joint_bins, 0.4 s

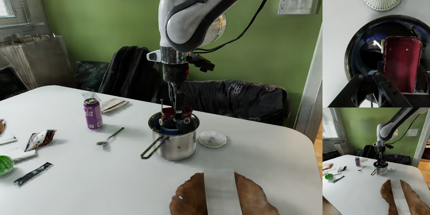R joints 5 39 8 -91 -6 129 -44, 679 140 137, -2 0 -100, -85 53 2, 50. Camera 228 560 458, 71 -56 -44, -63 -77 -4

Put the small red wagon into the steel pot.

128 132 128 128 127 131 128 30
